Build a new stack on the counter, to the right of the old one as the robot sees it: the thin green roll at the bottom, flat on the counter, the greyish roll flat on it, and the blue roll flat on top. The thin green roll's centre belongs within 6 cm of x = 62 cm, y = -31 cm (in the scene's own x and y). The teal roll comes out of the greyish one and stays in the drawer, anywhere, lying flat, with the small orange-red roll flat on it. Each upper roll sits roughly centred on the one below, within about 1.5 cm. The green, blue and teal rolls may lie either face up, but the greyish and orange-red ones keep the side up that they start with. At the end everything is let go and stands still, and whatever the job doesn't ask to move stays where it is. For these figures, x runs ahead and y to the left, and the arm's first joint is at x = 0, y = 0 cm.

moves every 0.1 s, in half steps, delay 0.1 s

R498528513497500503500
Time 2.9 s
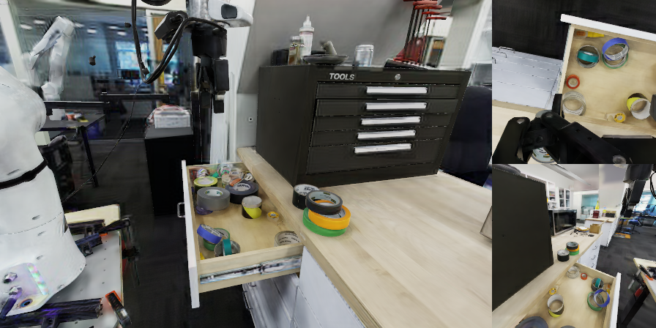C521 R481523388502600498456502590083e374441336

R498554524496500507500
R497560528496500507500
R499574537494500508489
R499582542493500510489
R499588548491500511491
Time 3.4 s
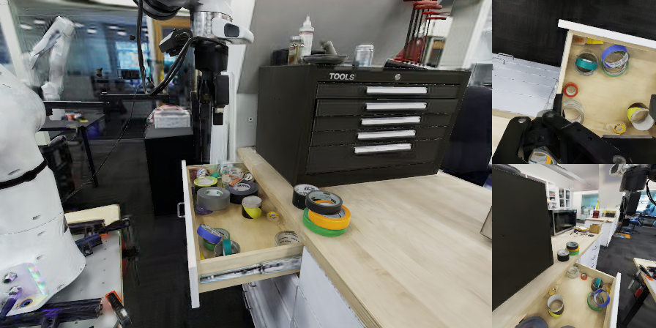C521 R480531391497600495455504589077e378439339

R500572541493500510500
R502574542493502510492
R502574542491502511492
R503580547491502514491
R506564541491502511500
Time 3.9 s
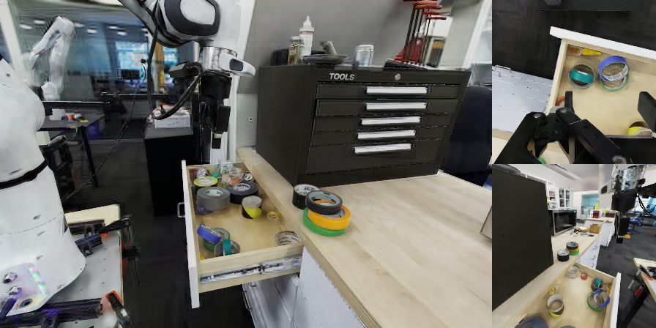C521 R479546396490599488454506588064e390437345

R507568545493502513491
R509572547491500514491
R507580551490500515491
R509566544490500512500
R509570547490502512490
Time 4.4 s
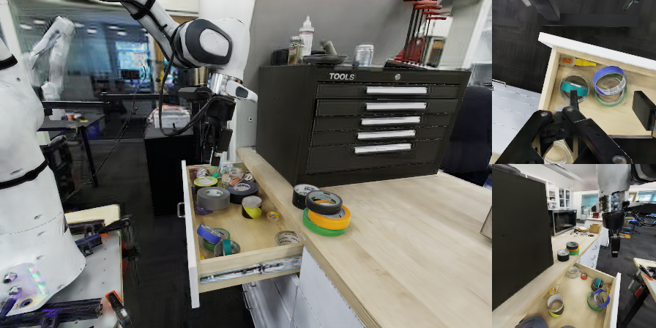C521 R477559402481596481452507587055e403437354

R509574547488502514490
R509582550487500515492
R509568541488500511500
R509572541487500512491
R510574540486500514491
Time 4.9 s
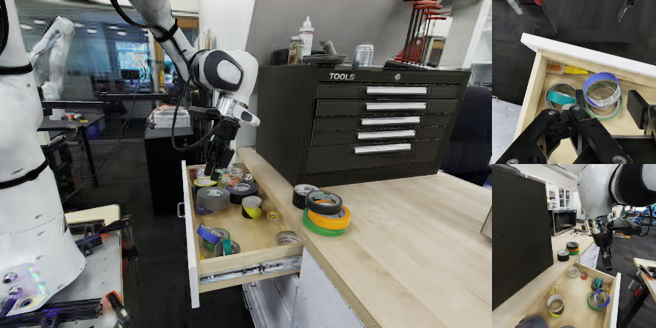C521 R476573409472593475451508587044e419441364

R510580543484500515493
R508564534486500511500
R508568534484498512500
R505570534483498514500
R503576538483498517500
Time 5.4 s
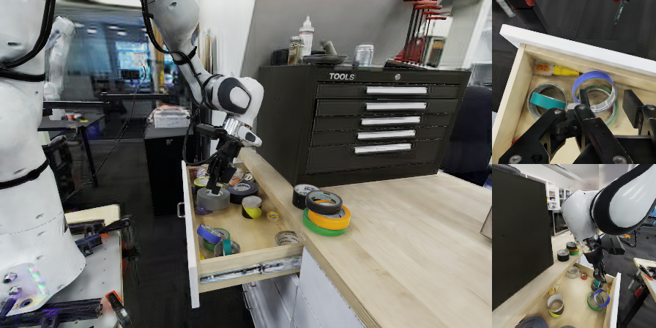C521 R476587415465588470449509586036e432449374

R505560531484500512500
R505566531486500511500
R505568531486500511500
R505566531486498511500
R504562530487498510500
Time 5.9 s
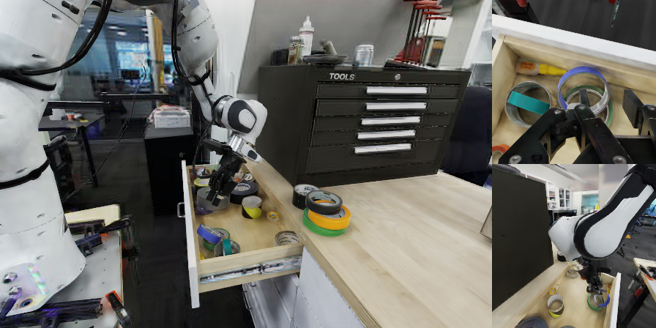C521 R475600420458583464448510585036e443460383

R504554524488498508500
R502542517490500504500
R501532510491500503500
R503522506493500501500
R504514504493500501500
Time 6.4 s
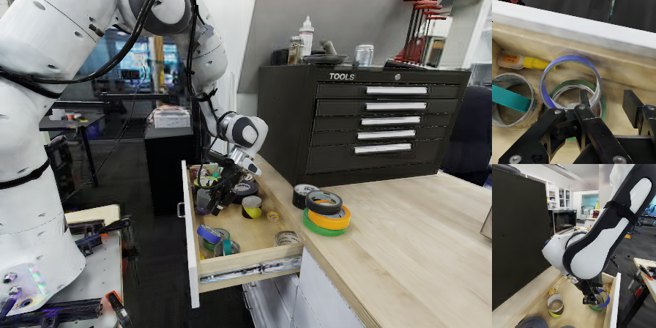C521 R474611424454580461447510584036e449469389

R504510504494500500500
R503510503494500500500
R500510503494500500500
R500510503493500498500
R503506503493500498500
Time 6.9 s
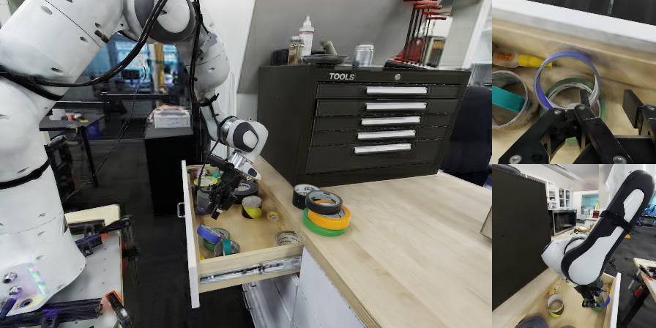C521 R473615424453579460447510584036e450472391

R506502503
R507498502
R506494500
R506492500
R504492499
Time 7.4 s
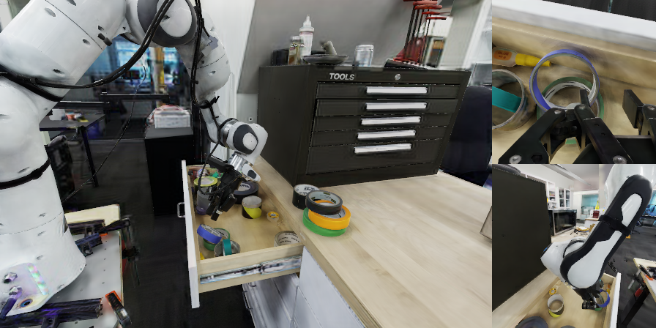C521 R473616425453579460447511584036e451474391

R504492499
R501496499
hold
hold
hold
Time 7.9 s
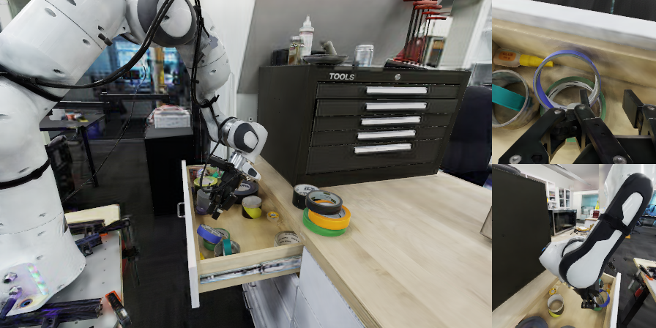C521 R473615425454578458447513584036e451474392

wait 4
R494514494
R488528487
R481540480
R477550475
R478548477
R481544477
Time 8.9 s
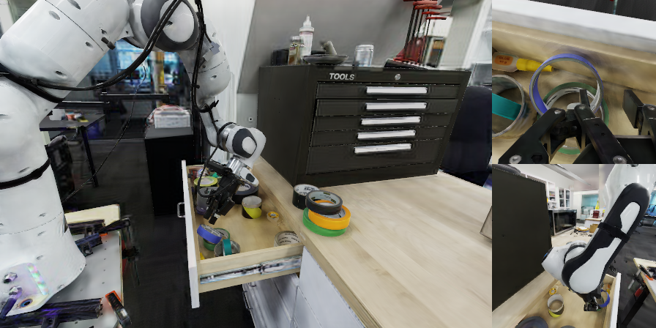C521 R471619422453577457446514583036e452476392

R488532481504500496500
R492524486504500496500
R497518489506500494500
R499514490506500494500
R500510492506500494500
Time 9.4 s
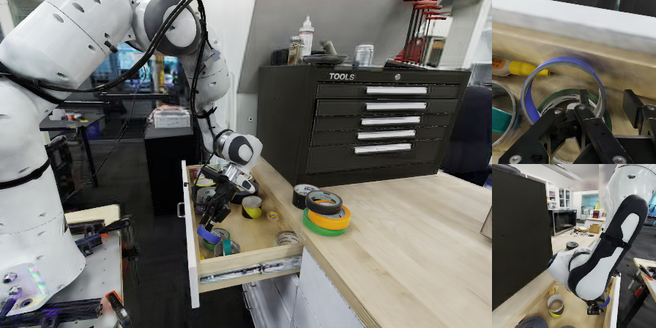C521 R468624420452576456446514583036e453477393

R500508492504502496500
R502506493504502496500
R502506493504502496500
R502506493504502496463
R502504493504500496463
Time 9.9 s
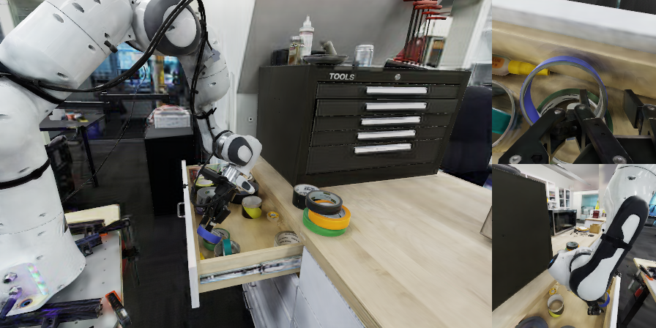C521 R468625420453577457446513583035e453477393

R500500494503500497466
R500494497501500499475
R500490500501500499484
R500490500500500500493
R500492500501500501494
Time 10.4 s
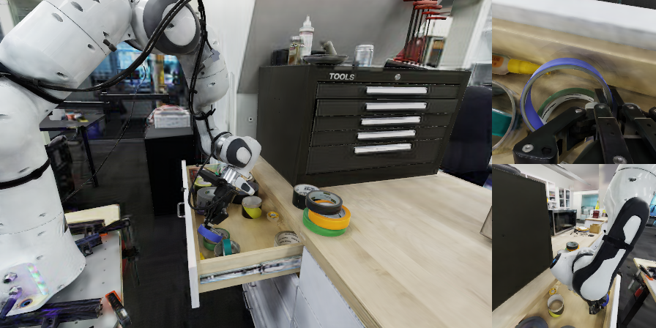C521 R468626419454578458447513583006e452477393

R499496501501500501494
hold
hold
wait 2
R506466503
R513432505501500499494
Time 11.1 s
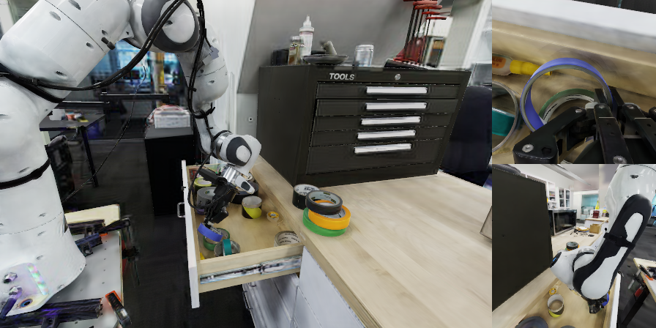C521 R468625419454579458446513583006e452475392

R531394492504504496494
R542364477504504493494
R558358450506506492494
R568366429506508492494
R568394421506508492494
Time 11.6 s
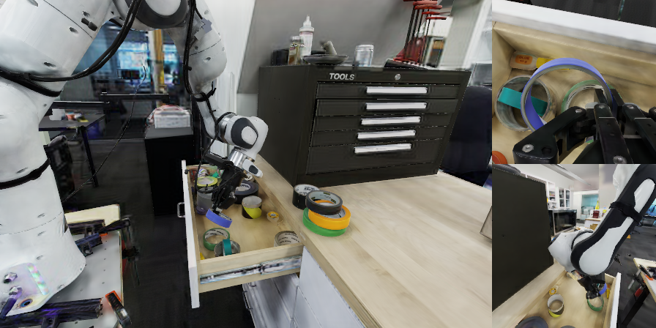C521 R477609417458583462449513585006e448465386

R561420422504506493494
R554440429504506493494
R534462451
R538468453503502494494
R546472450504502493494
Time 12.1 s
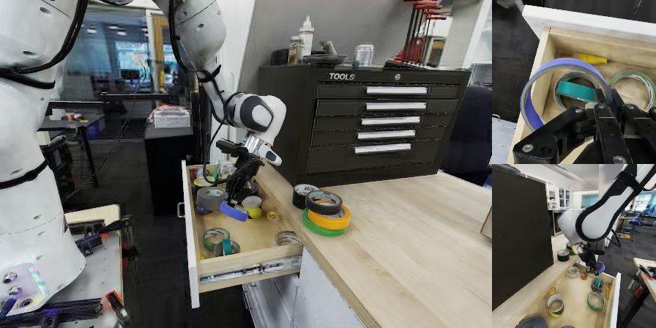C521 R489595404461586468454512588006e443456375

R559468443504502490494
R551476454503500492494
R555476450504500490494
R559478449505500487494
R568476441506502486494
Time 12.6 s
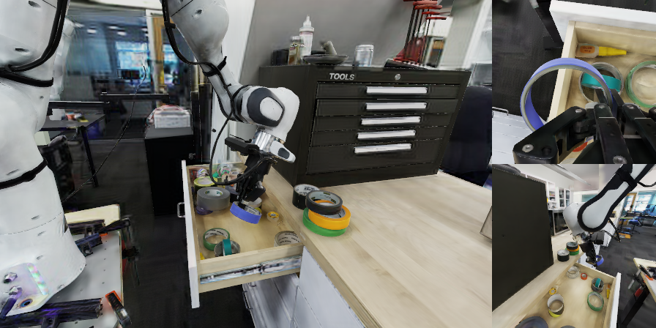C521 R498591396463589472457510590006e442453371

R553480452503502489494
R556480449503502489494
R561480448505502487494
R569480442506502486494
R556482455503500489494
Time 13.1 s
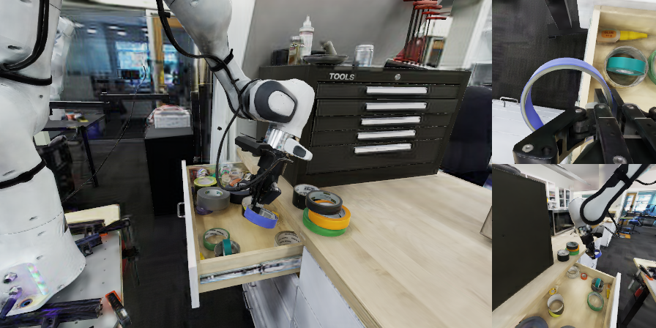C521 R508587386468592477461509592006e442451367

R561482450503500489494
R566482451503500489494
R576482444505502487494
R565486455503502489494
R568486452504502490494
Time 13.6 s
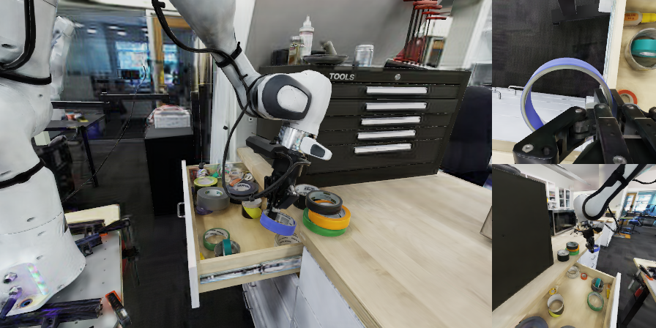C521 R518584376474595482465508593006e442451363

R570486452506502489494
R580486448506502489494
R567490461504502490494
R569494459506504492494
R574500459507504490494
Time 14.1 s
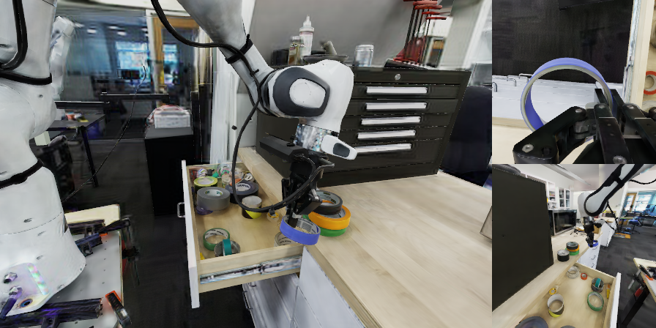C521 R528581365479597485467508594006e443451359

R585502452509504489494
R574506462506504492494
R576508458506504492494
R582510458506504492494
R590510453507504490494
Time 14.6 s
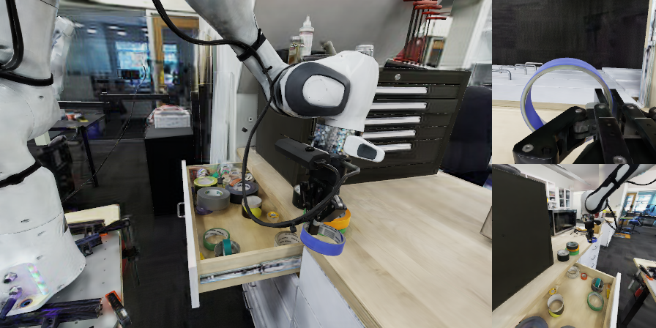C521 R538579356485598489471506596006e445452356

R577512462506502492494
R579514458506502492494
R582514455506502492494
R592514448506502492494
R577514459506502494494
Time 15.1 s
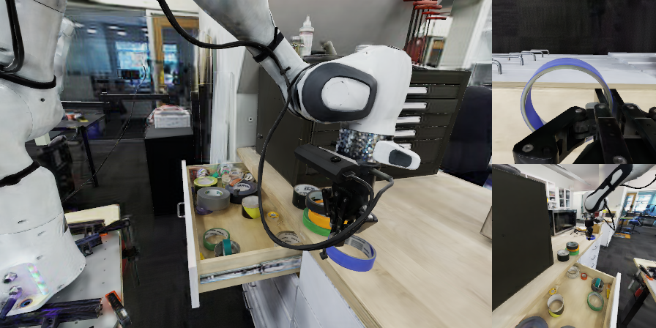C521 R549578346491599493474504597006e450455353

R582518458506502494494
R584522455506502494494
R593524450506502492494
R577522459504502493494
R579530458506502494494
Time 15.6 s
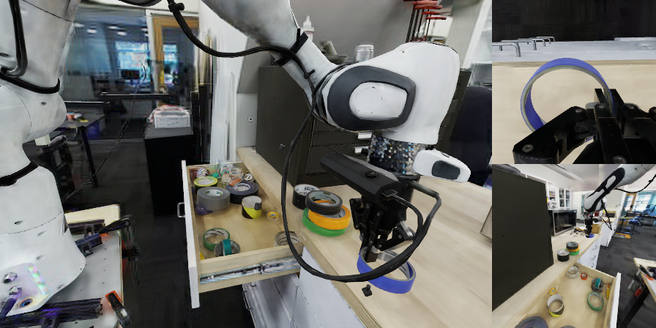C521 R560578336495600497477502597006e455460349

R580534459506502494494
R583538459506500494494
R576538464504500496494
R563546476
R548548490
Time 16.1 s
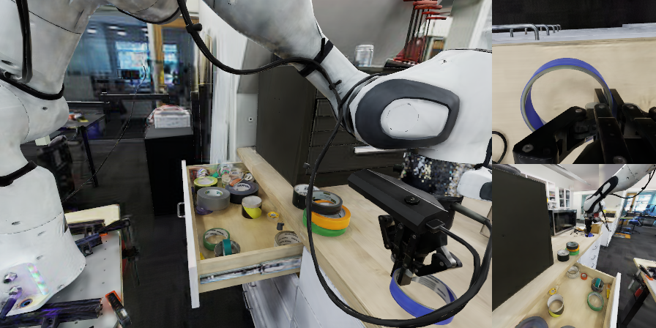C521 R570581327499600499479501598006e461467345

R540548501504498499494
R532544505
R531540504
R530536505
R530534505
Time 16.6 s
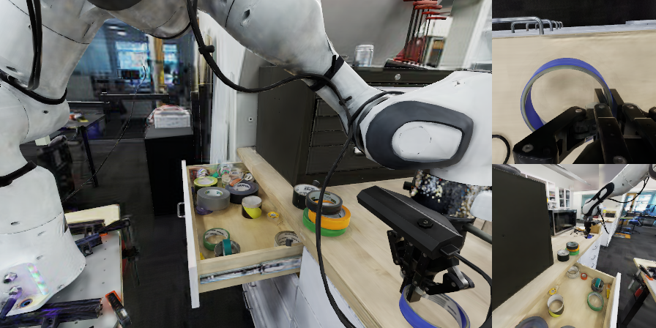C521 R573587324499600499479501598006e465472344

R530534505
R528532506
R527528508
R525524509
R524518510
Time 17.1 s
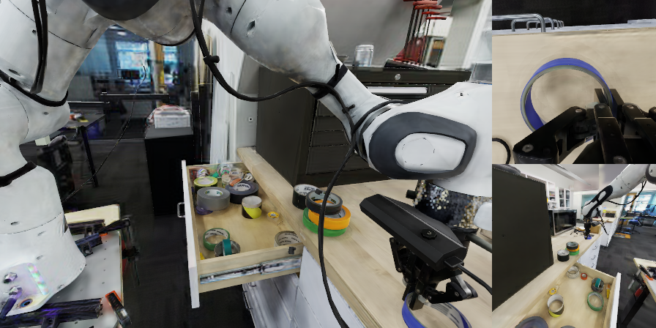C521 R574590323499600499479501598006e467475344

R521516510
R520516512
R520516512
R517516509
R513512505
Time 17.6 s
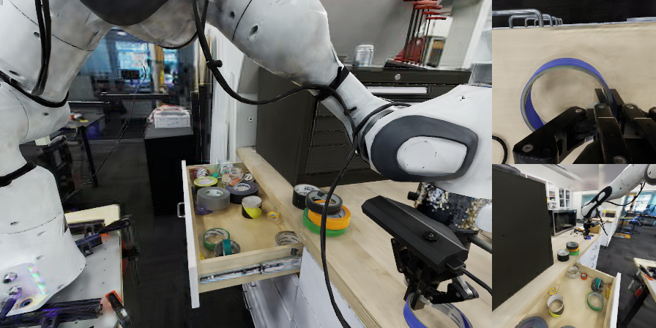C521 R575591324499600500479500598006e468476343

R507508502
hold
hold
R497494500
R496494501
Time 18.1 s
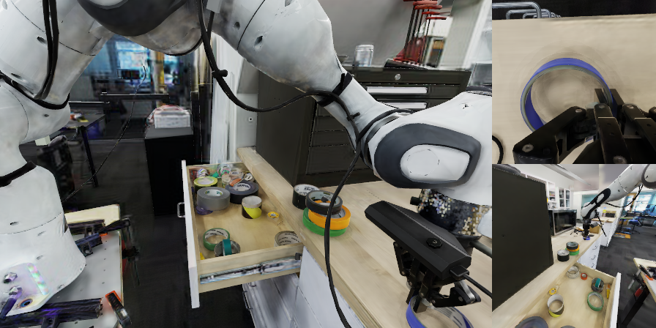C521 R577593325500600501478499598006e469478343

R496496501
R493496501
R493496501
R493496501
R493496501
R493496501
R493496501
R493496501
R493498501
R493498501
R496500501
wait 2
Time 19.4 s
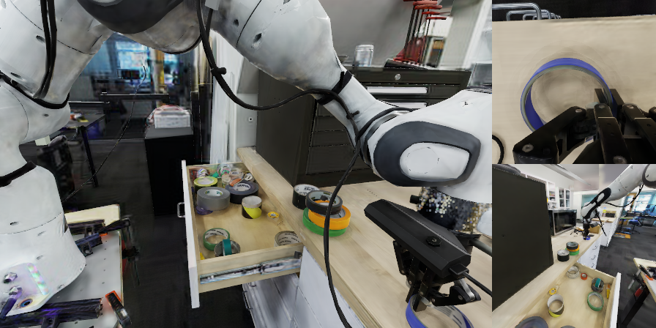C521 R577592325500600501479499598006e468478343

hold
R504500499
R509500497
R509506497
R509514497
R509518497
R509522497
R509524497
R511524497
R513520496499502499524
R514518497500502497524
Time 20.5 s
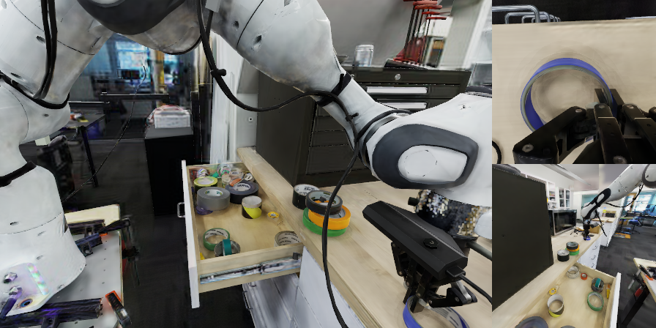C521 R576593325499600501479499598006e469478343

R514516497500502497524
R516514496500502497522
R516514496500500497513
R516514496
R516512496
